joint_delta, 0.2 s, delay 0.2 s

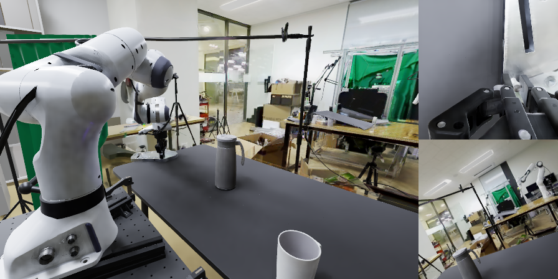R joints 31 62 24 -77 -28 133 110, 478 546 38, -1 1 -100, 75 66 0, 13. Camera -21 -492 456, 62 74 -27, 77 -64 0

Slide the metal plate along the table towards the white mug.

R477455503440501513497487
